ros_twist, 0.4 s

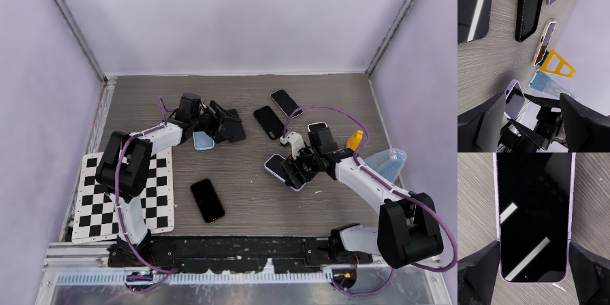R 242 -192 59, 33 45 -83, 71 -70 -9, 75. L 403 8 116, 41 -75 -52, 40 -36 84, 60. Camera -162 16 953, 48 1 -87, -1 -100 -2

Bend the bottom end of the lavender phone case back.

right_twist: {linear: {x: 0.040, y: 0.084, z: 0.044}, angular: {x: 0.29, y: 0.24, z: -0.25}}
right_gripper: {position: 0.058}
left_twist: {linear: {x: -0.084, y: 0.008, z: 0.028}, angular: {x: 0.06, y: -0.08, z: -0.06}}
left_gripper: {position: 0.060}
